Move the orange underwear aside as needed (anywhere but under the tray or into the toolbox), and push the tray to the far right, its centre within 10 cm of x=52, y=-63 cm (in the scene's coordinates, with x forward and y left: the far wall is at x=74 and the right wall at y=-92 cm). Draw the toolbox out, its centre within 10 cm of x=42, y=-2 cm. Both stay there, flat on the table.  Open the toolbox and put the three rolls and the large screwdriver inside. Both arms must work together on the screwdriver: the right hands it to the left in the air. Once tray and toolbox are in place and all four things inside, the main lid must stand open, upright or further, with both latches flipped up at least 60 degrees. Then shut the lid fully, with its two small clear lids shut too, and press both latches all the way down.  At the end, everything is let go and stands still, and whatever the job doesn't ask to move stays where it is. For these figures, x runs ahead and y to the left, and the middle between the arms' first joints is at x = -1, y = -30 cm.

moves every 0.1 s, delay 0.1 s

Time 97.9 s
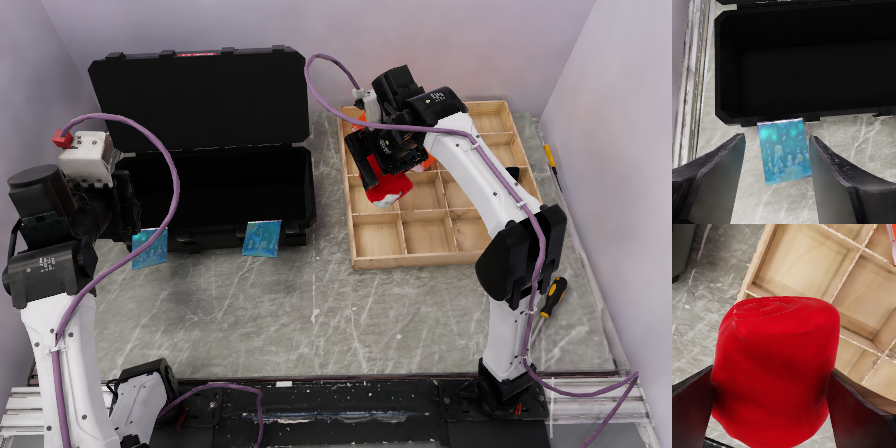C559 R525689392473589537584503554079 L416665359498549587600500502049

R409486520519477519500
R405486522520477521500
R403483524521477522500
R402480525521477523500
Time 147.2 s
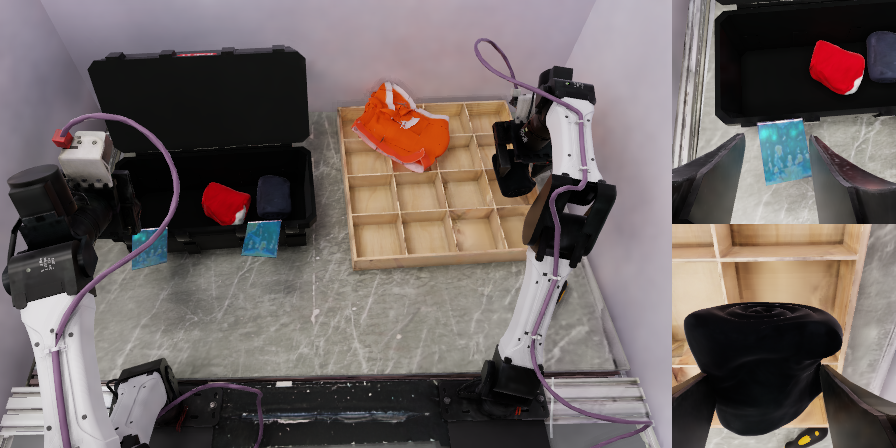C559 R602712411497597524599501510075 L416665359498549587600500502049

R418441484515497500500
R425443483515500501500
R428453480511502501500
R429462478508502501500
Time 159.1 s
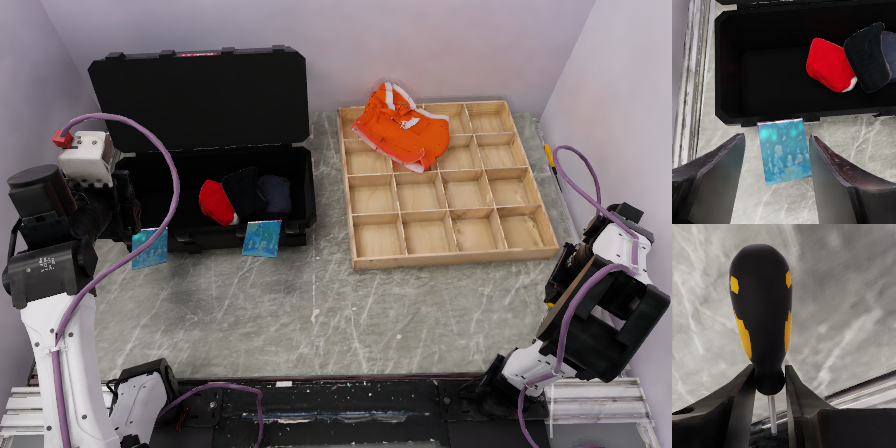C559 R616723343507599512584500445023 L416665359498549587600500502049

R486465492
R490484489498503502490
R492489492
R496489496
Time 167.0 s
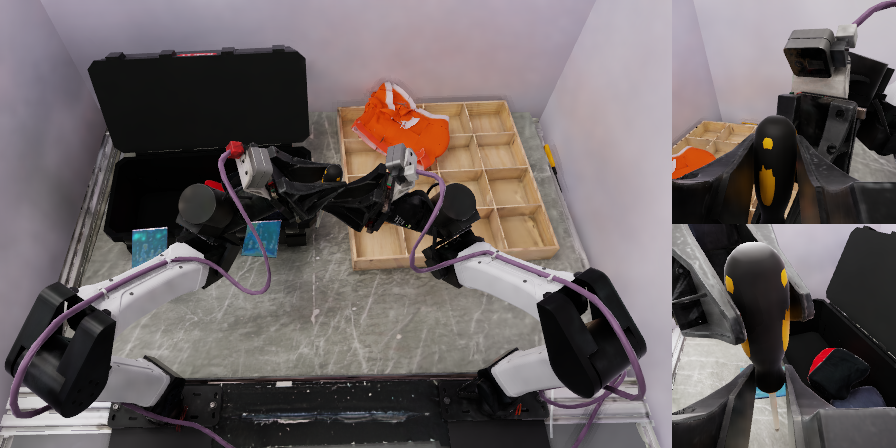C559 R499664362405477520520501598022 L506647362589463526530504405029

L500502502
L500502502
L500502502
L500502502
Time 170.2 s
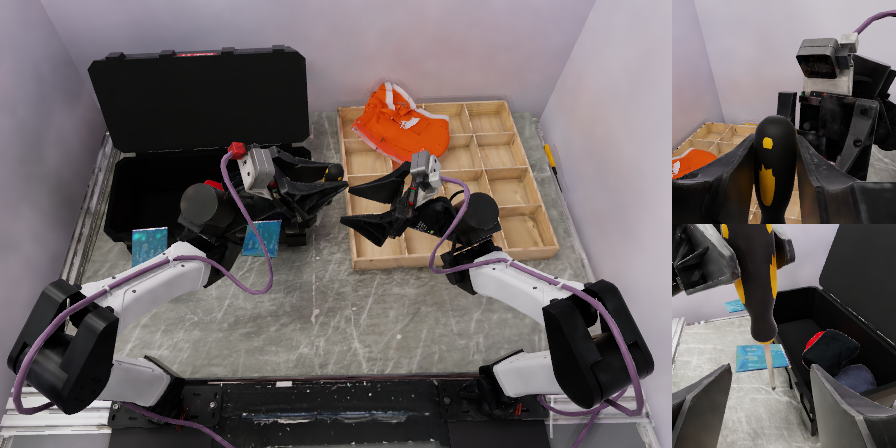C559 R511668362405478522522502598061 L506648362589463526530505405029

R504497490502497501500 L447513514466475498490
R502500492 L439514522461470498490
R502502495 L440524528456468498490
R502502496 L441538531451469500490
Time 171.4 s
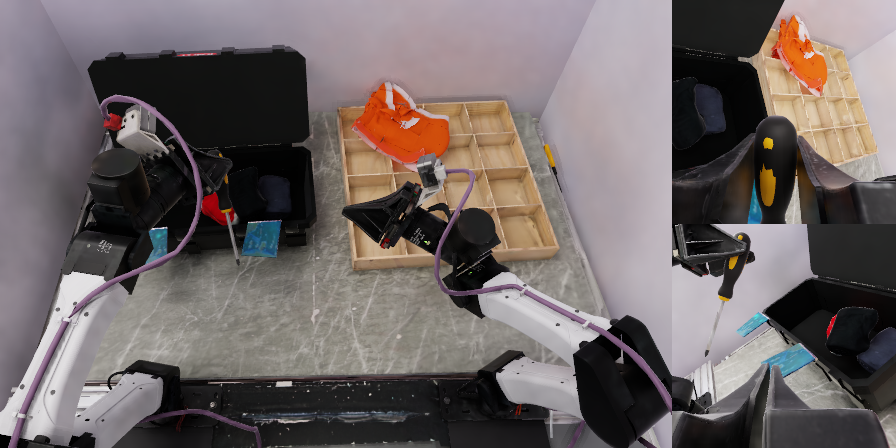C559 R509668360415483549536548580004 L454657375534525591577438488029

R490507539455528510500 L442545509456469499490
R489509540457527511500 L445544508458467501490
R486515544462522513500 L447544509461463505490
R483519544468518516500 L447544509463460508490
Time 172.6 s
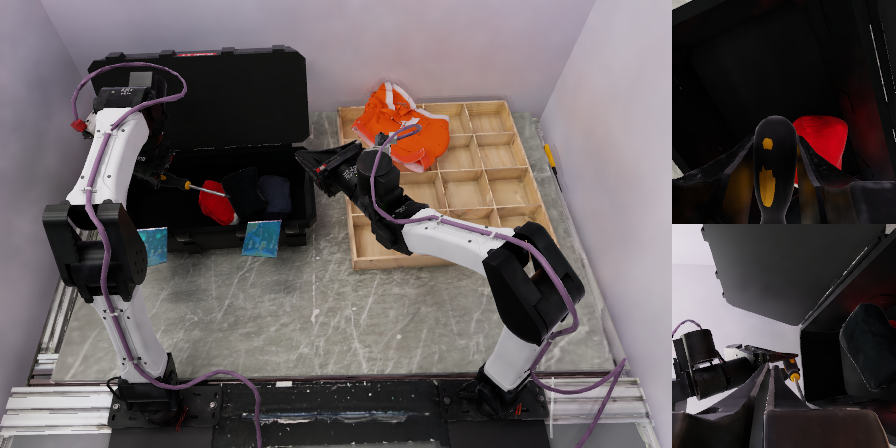C559 R487678399444512582515599495004 L411700395459589518527493596029

R495488507499504508500 L484563488493494507490
R496486504502503506500 L487563494496496506490
R495487503503502504500 L488553501499498506490
R495487503503501503500 L488547503500498505490
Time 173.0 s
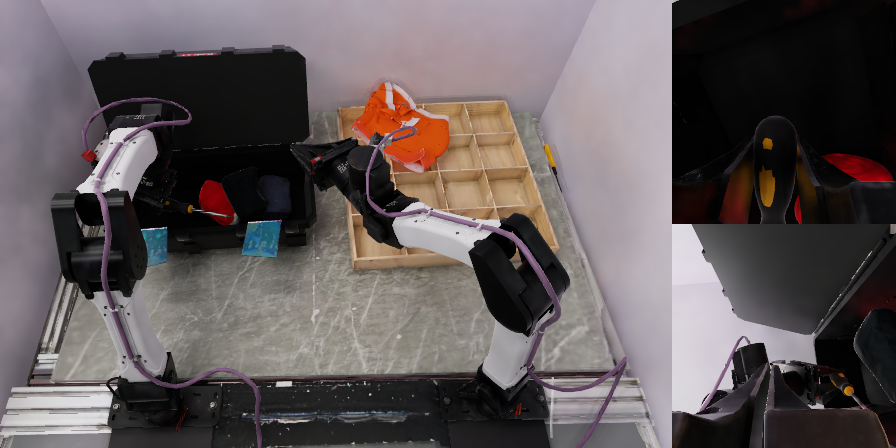C559 R486678401447512584507599490004 L409719391456589510521500598029

R495489503503501502500 L489541502499498505490
R497493503 L489537499498498505490
R499500502 L490525497497498505490
R499506501 L490516494496498505490
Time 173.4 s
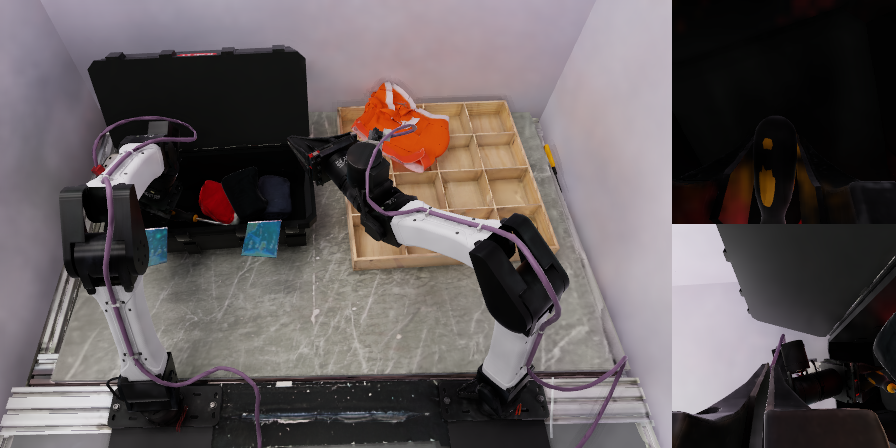C559 R485673402447508585503600493004 L408730393456589512521497598029

R500506501 L491508493496498505522
R500504500 L491506491495498505522
L491507489494498505521
L492507488494499504500
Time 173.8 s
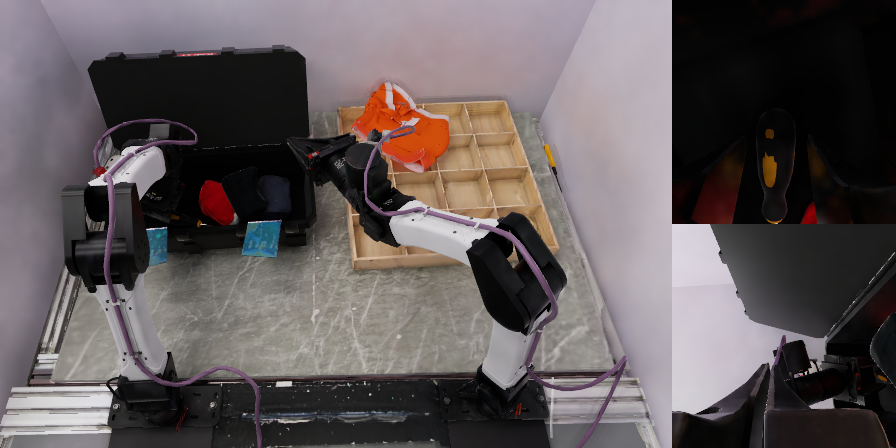C559 R485674402447508585504600493004 L407731395454588513520495598048

L494507489494499502500
L497505490495500501500
L499503494496500500500
L501501497
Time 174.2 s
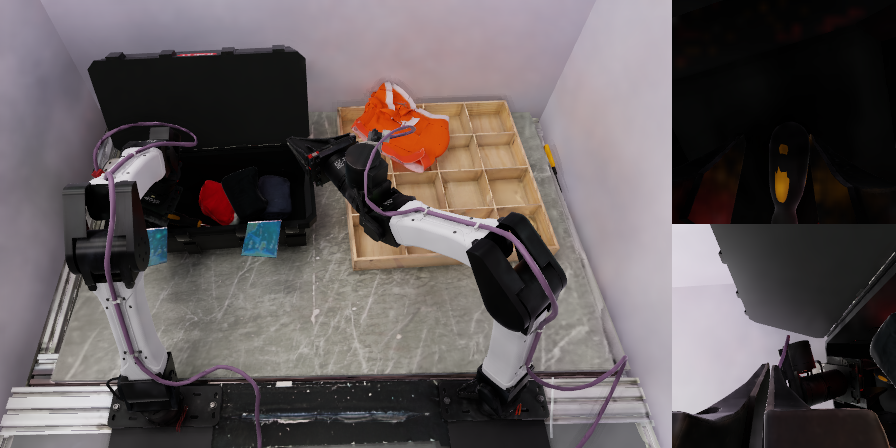C559 R485674402447508585504600493004 L405733392452587509519500598050

L502500499
L502499501
L501497503
L501497503
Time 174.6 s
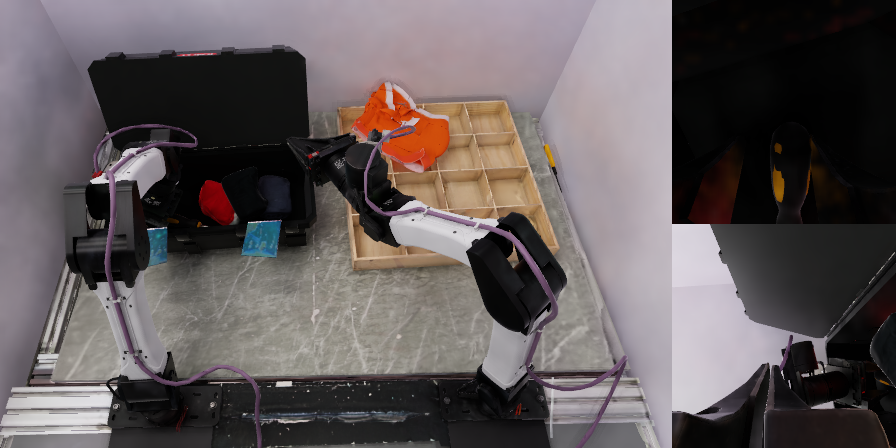C559 R485674402447508585504600493004 L405734391451587507519503598050

L501497504
L501497504
L501497504
L501497503
L501497503
L501498503
L501498503
L501498502
L501499502
hold
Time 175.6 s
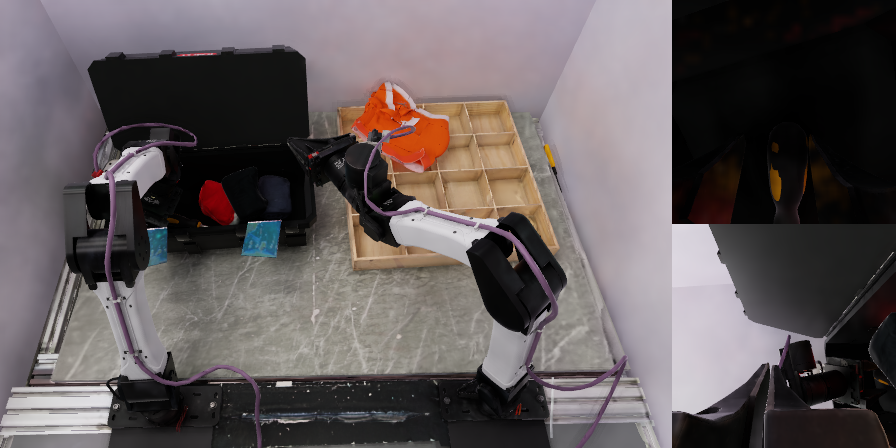C559 R485675402447509585504600492004 L405733392451587507519502598050

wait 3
L502478500
L502457500
L503437499
L502426495
L503423489
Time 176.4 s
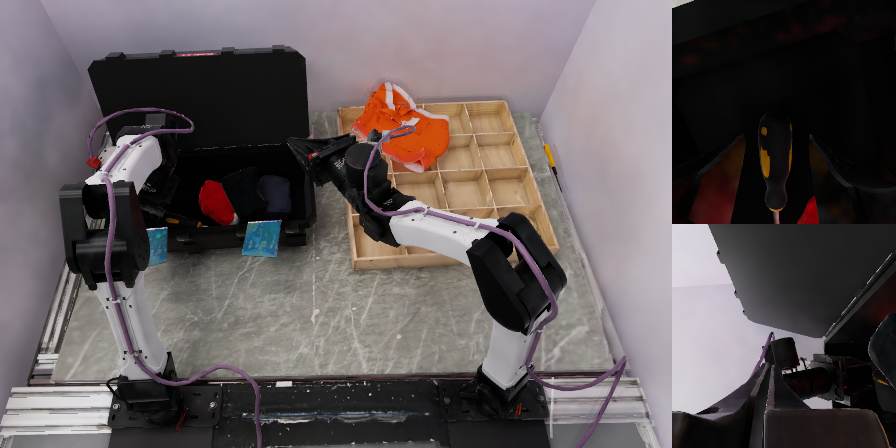C559 R485675402447509585504600492004 L405723395452587509519500598050

L505425485
L507431483498508501460
L510435482499516503460
L514438484502530505461
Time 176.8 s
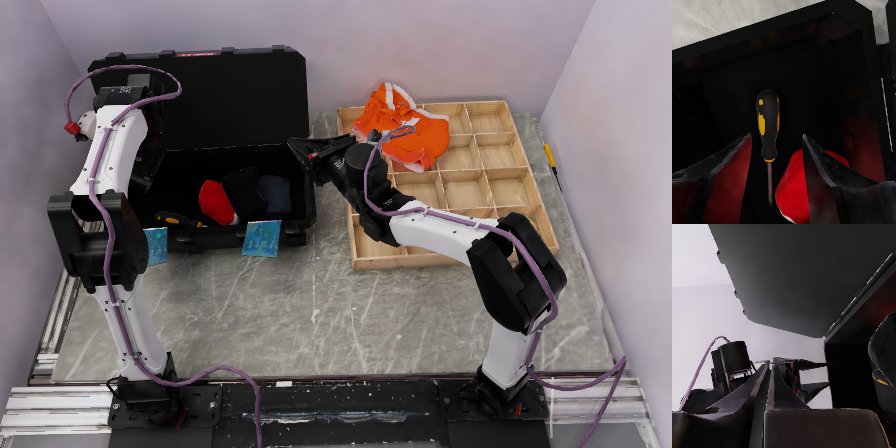C559 R485675402447509585504600492004 L405700396451586514521496598026

L517434490506542507489
L518431497510550509495
L518434502512554510500
L519442506512556511500
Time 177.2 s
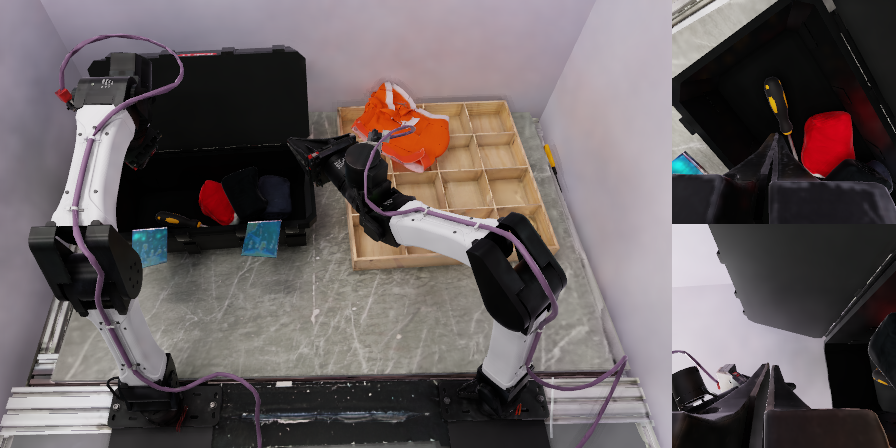C559 R485675402447509585504600492004 L409680393455582536553492585000

L521448511511558511500
L522449513512558511500
L522445513513559510500
L520438517517558510500
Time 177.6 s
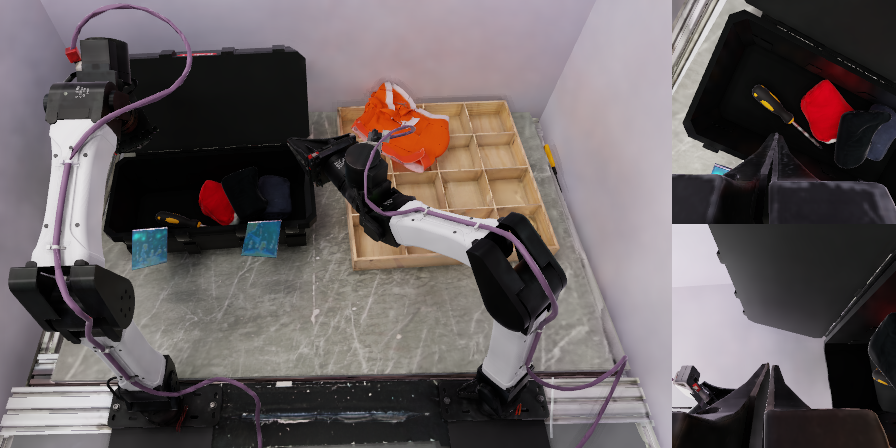C559 R485675402447509585504600492004 L414665394475575561588491546000

L521433519519559509500
L524446526518552509500
L526463533515544508500
L526486544512528505500
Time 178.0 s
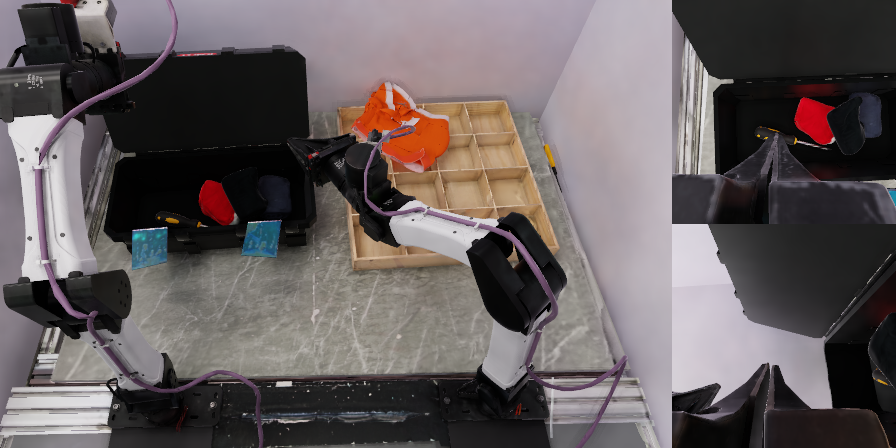C559 R485675402447509585504600492004 L417643399502559580600496500000

L523494551512513501500
L520494560515502499500
L520487569520497498500
L516487573522493497500
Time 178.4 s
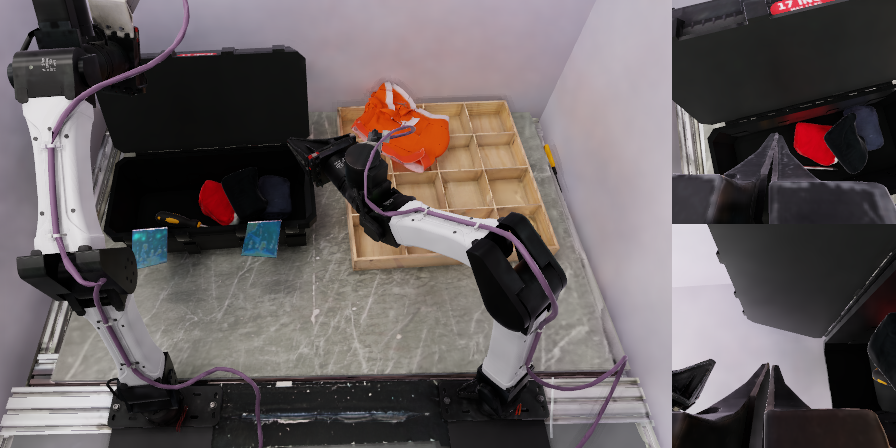C559 R485675402447509585505600492004 L422644411513554583599500485000

L511489573522490497500
L508495570520490497500
L508503567518491497500
L508510563515492497500
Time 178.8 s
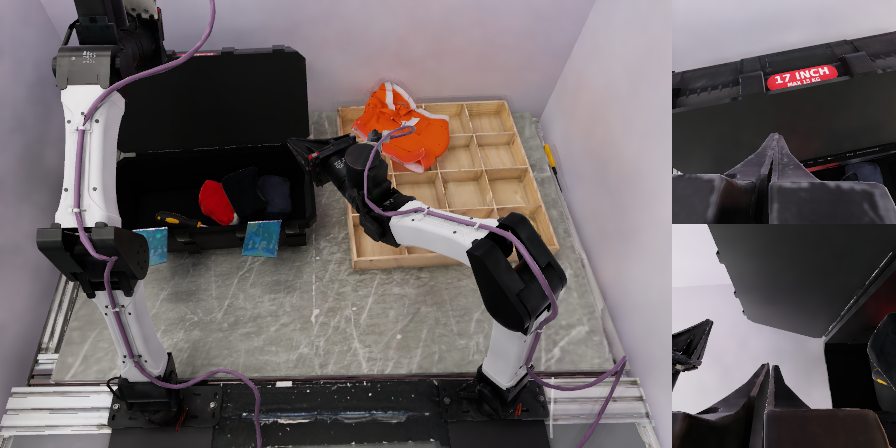C559 R485675402447509585505600492004 L426645430508542590600501491000

L507513559514492497500
L507515551512493498500
L507513545511493498500
L506513529505495498500
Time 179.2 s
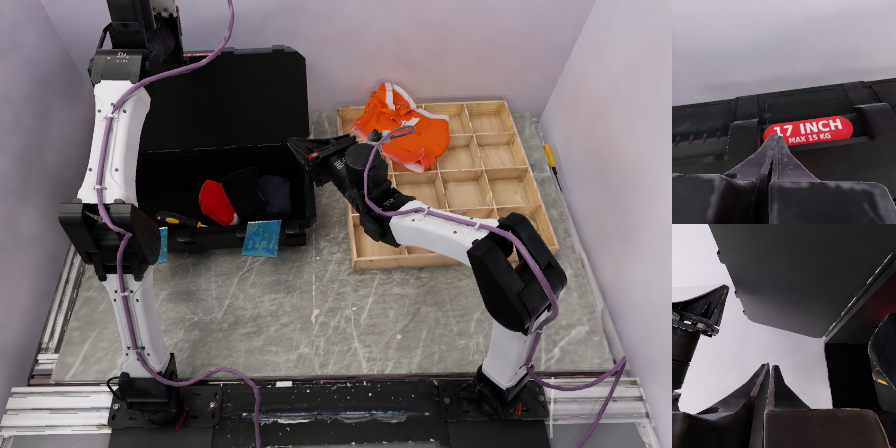C559 R485675402447509585504600492004 L427654445502537593600502497000

L506514516499496498500
L505510506497498498500
L505511500496498498500
L506514498495499498500
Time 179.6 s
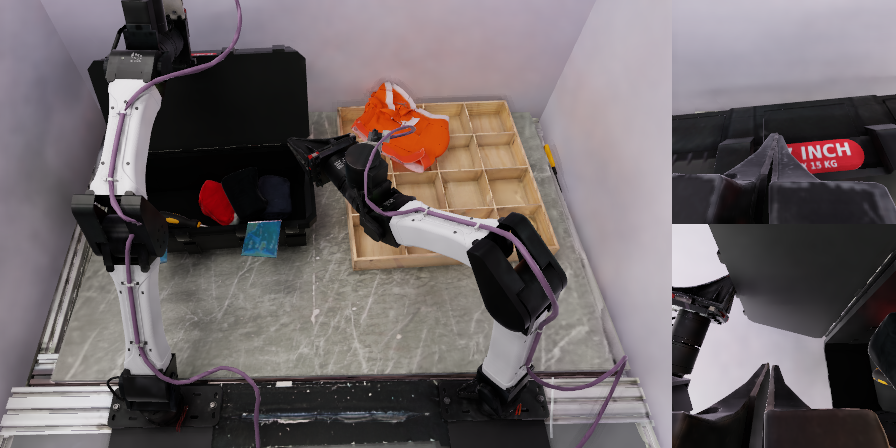C559 R485675402447509585504600492004 L428658449499538593600502500000

L506518497494499498500
L506518497494500498500
L506518497494500498500
L506518497494500498500
L506518497494500498500
L507518497494500498500
L506518497494500498500
L506517497494500498500
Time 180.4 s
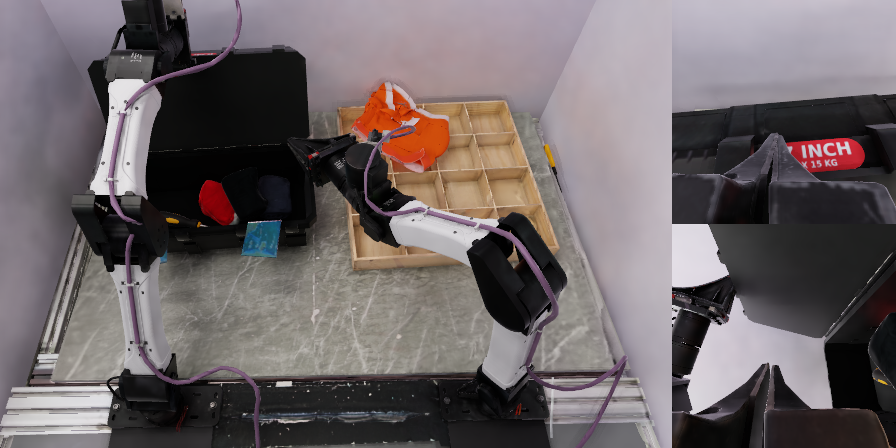C559 R485675402447509585504600492004 L427658449498538592600501501000

L506517497494501499500
L506517497494501499500
L505517498494501500500
L505516498495501500500
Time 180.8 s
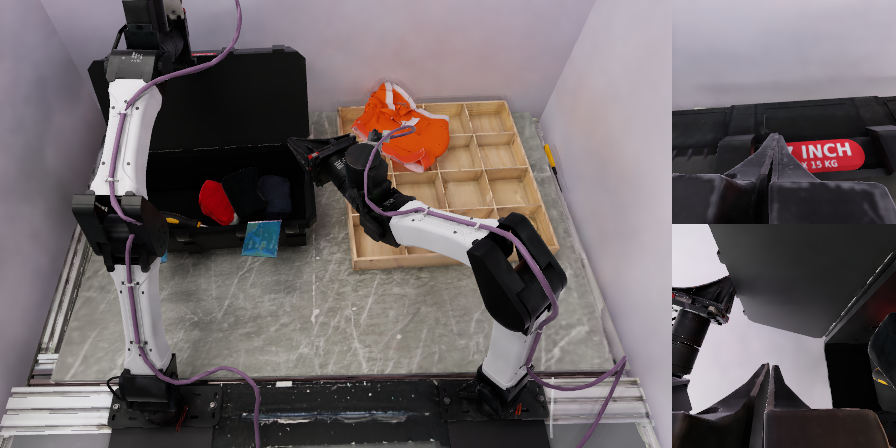C559 R485675402447509585504600492004 L427658449497538592600500503000

L505515498495501500500
L505515498495502500500
L505515498495502500500
L505515498495502499500
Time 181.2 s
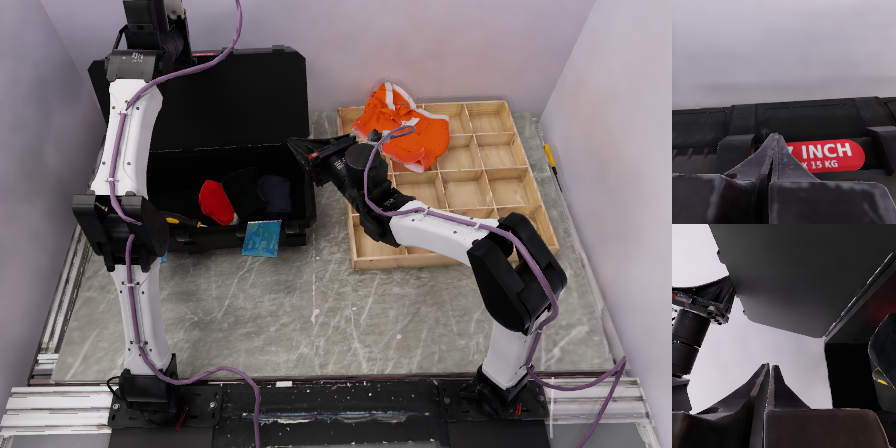C559 R485675402447509585504600492004 L427658449497538592600501503000

L505515498495502499500
L505515498495502499500
L505514498495502499500
L505515498495502500500
L505515498495502500500
L505514498495502499500
L505511493494502499500
R500499499 L506507487493502499500
L506504480492502499500
L507501473491502499500
L508500463490502500500
L509499457489502500500
L509499452488502500500
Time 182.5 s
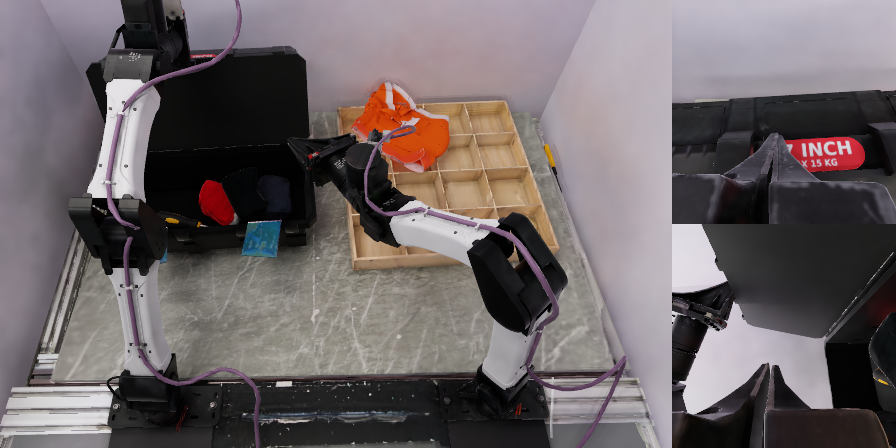C559 R485674402447509585504600493004 L428657444497541591600501503000

L509500451487502499500
L509502449492502499500
L509505445495502499500
L509507443500501499500
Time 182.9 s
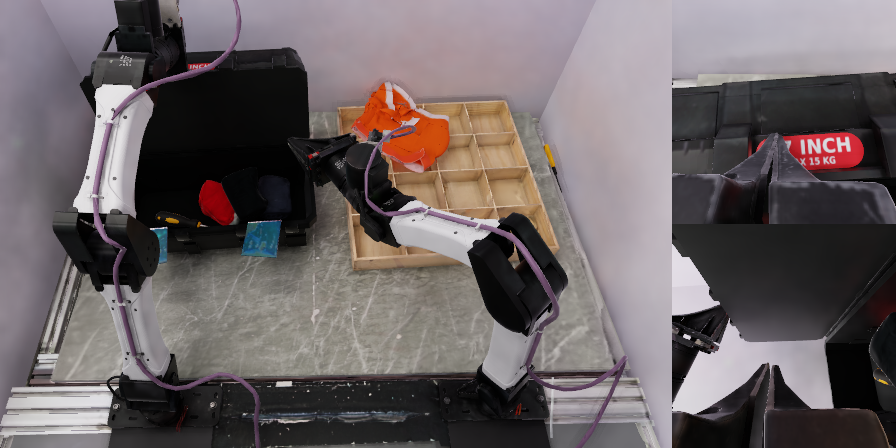C559 R485674402447509585504600493004 L429654432497546589600501503000

L508510448502501499500
L507513458506501499500
L507514464508501499500
L506510468509501499500
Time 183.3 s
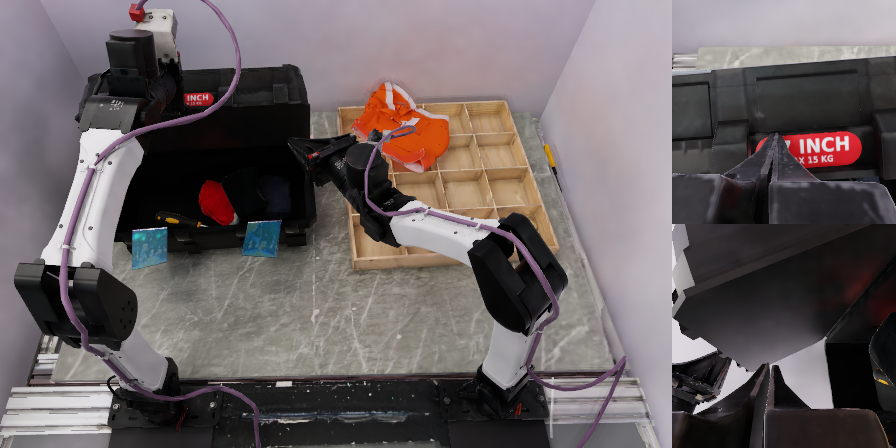C559 R485674402447509585504600493004 L432656412498544590600502502000

L506506470509500498500
L504493475508500498500
L503478478509500498500
R501507491501502501500 L496473478508499498500
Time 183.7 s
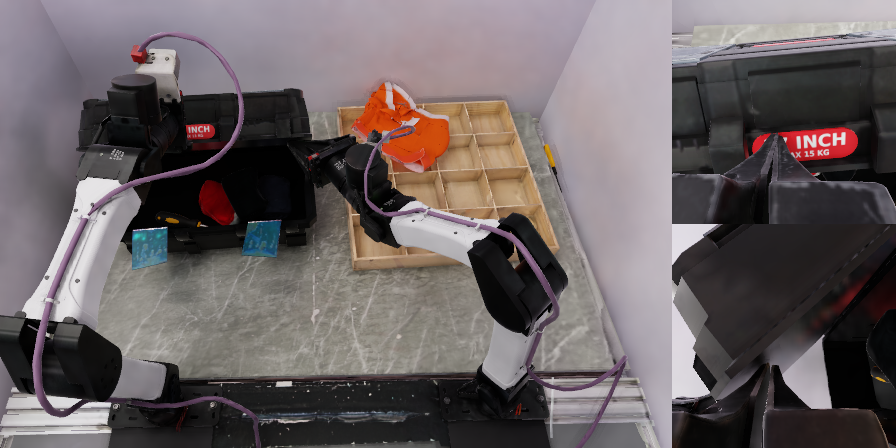C559 R484676402447510584505599491004 L434661398499545590600502501000

R504513482502504502500 L488470473509499498500
R505523474503505502500 L480471468510498498500
R504526472504507503500 L475467468513498498500
R505525477505508505500 L472466470515497499500
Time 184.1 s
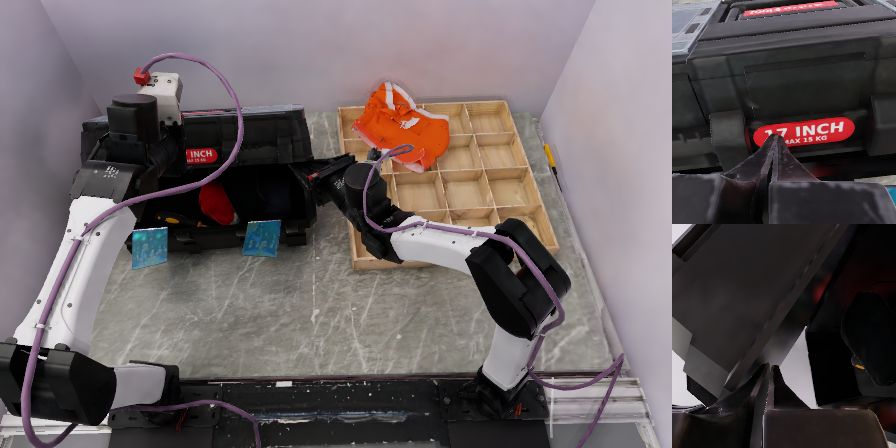C559 R485685394447514584509599489004 L434667387500553585600501499000

R505521481507509506500 L472467472515498500500
R504519487508509508500 L474469474515499500500
R503521491508509508500 L474471475514500501500
R503522496506509507500 L474473475514501502500
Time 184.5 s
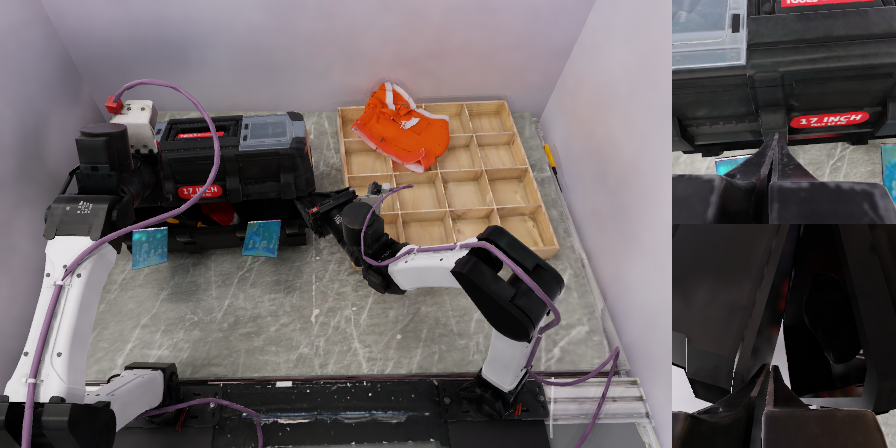C559 R486696385451514586509599490003 L427670373499557582600498502000

R503519499506508507500 L475473475514502503500
R502510501506507508500 L475475474514502504500
R502505502507506509500 L476475474513503505500
R503501498506505508500 L483472487514503506500
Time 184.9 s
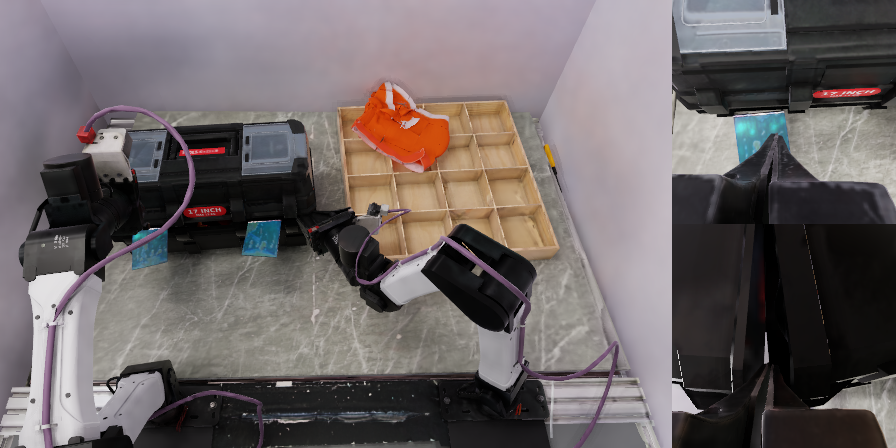C559 R486706383455513588509599491003 L420673360499560580600495505000

R504499493505504507500 L490469500515504506500
R505501489503503505500 L494468511516504507500
R505502487503503505500 L493467515517503507500
R505502485502503504500 L491465516517502507500
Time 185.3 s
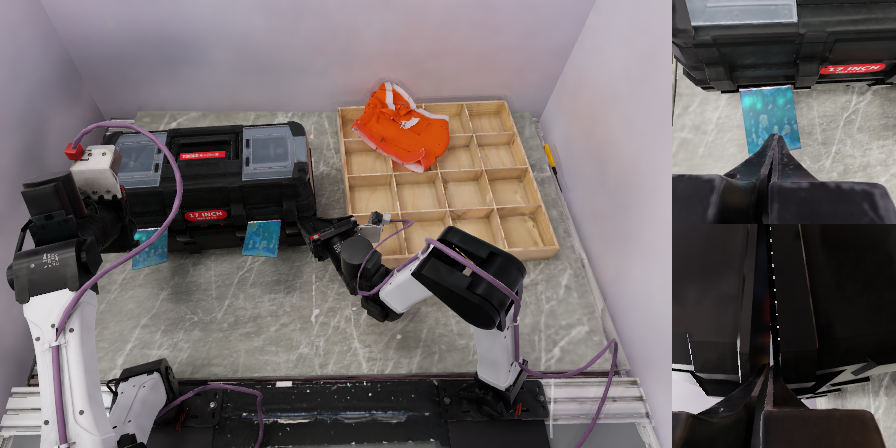C559 R487707380456508589506600494003 L419674355501562579600493503000

R506501483502502504505 L490464517518501508500
R507500479501502503505 L490464517518501507500
R509499477501502502505 L491464517517500507500
R508495484501503503500 L493468516515500506500
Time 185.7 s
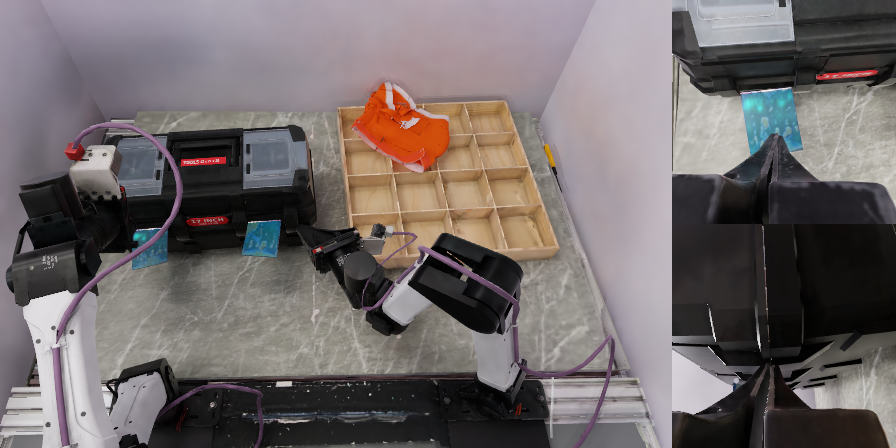C559 R489709373455508589506600494004 L418673355502559581600495501000

R505492494501503504500 L495473515513500504500
R504493502501504504500 L496479512510499503500
R504498503500503502500 L497486509507499502500
R503499503500503502500 L498491506504499501500
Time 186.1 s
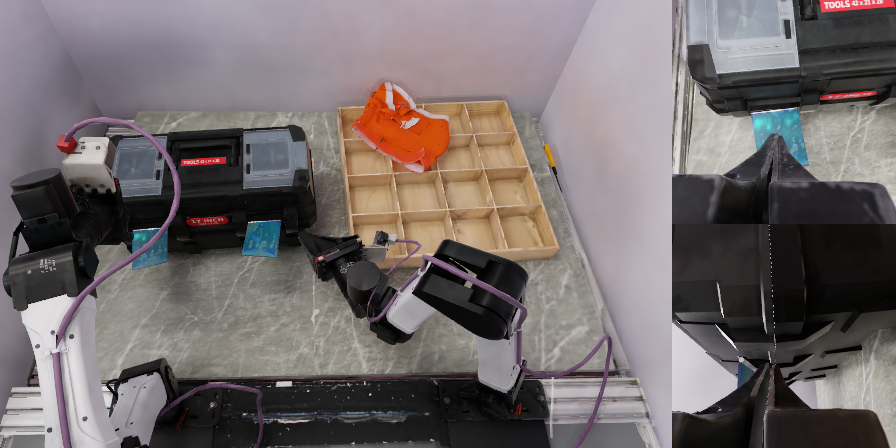C559 R490707370456506589504600495004 L417667358500551586600499501000

R503499503500502502500 L498495503
R502499502 L498499501
R501500502 L499502500
L499503499
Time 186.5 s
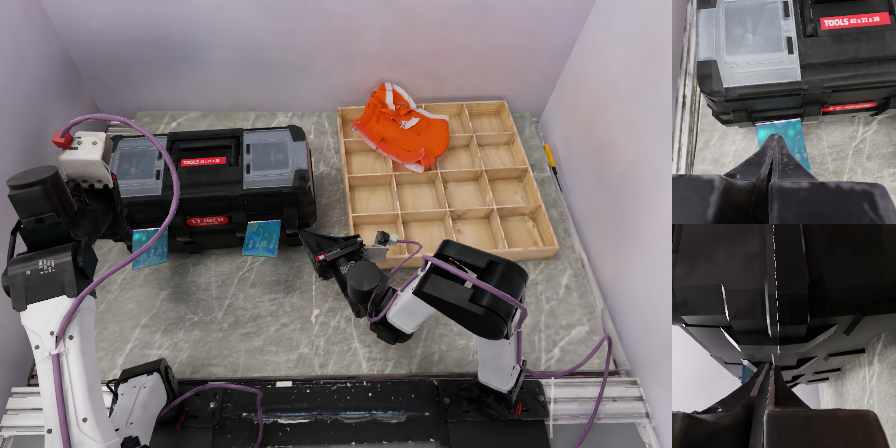C559 R490707370457505590503600496004 L417665359499548588600500501000

R500502501 L499503499
R500503500 L499503499
R500503500 L499503499
R500503500 L500502499
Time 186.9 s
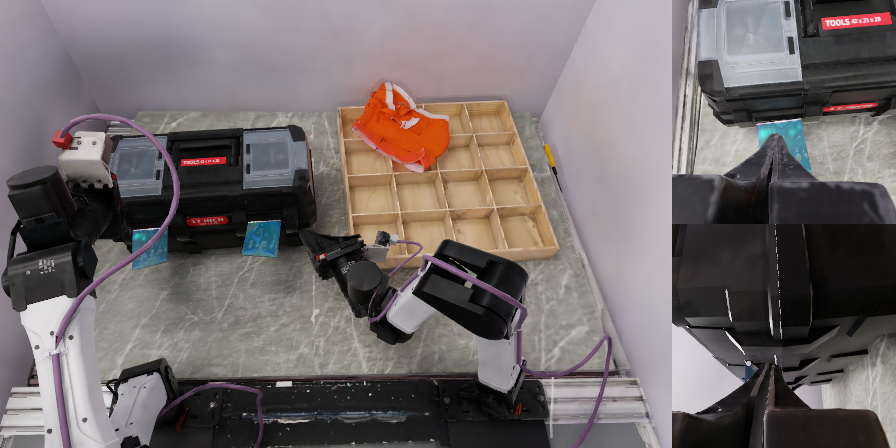C559 R490706370457505590502600496004 L416665359499548588600500501000

R500503500 L500502499
R499503500 L500502499
R499503500 L501502498
R508486491503497483500 L501509496
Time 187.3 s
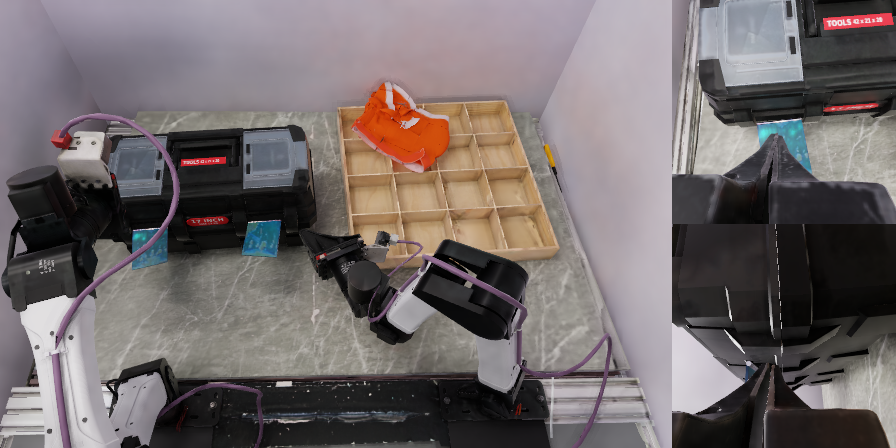C559 R490706370457505590502600496004 L416665359498548588600500502000

R516469482506493466500 L502517493
R520456475509490451500 L502525492
R517452472511487443500 L503532491
R500484475510484433496 L502531493498501500500
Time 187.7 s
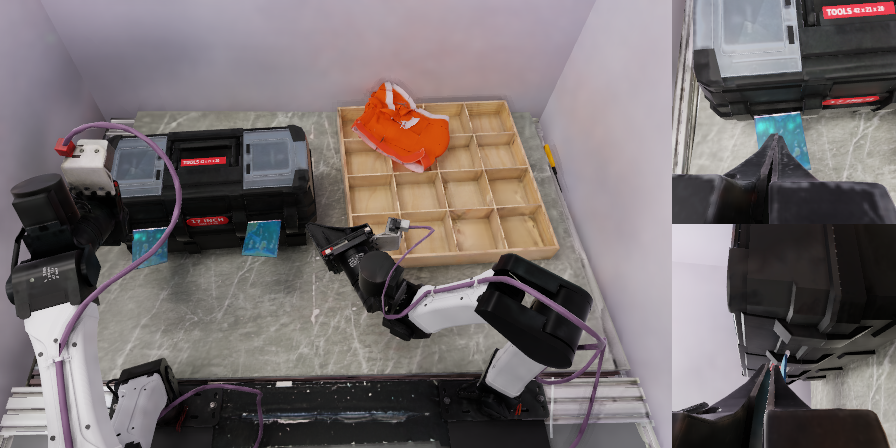C559 R495690367456505590520598505004 L417668357499549587600500502000

R483515478507481426500 L501530494
R467535481506478423500 L501529495
R460539483507477424500 L501530494
R455536485508475427500 L501529494500501501500
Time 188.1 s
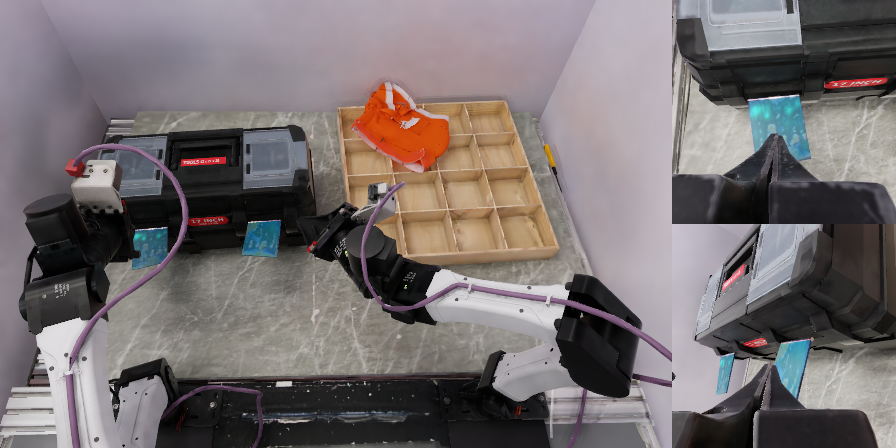C559 R488681362450520585565573521000 L418676354498551586600499502000

R455532485509474429500 L501528495
R468533488509478438500 L501528495500501501500
R479535490508481447500 L501529495
R498547493505488462500 L500534497
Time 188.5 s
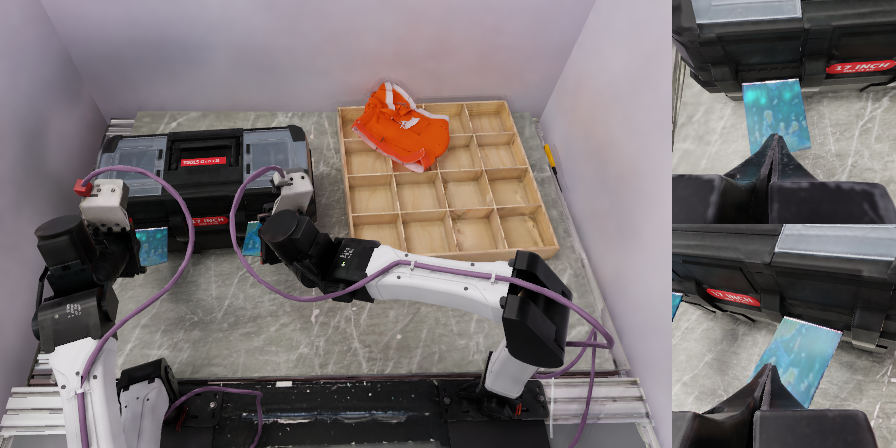C559 R470687359449541576586526544000 L418683351498550586600499503000

R508551498504493475500 L500536499499501501500
R513550504504497486500 L499541503
R511549508505499493500 L499544507
R505545517507500498500 L497545511503502501500
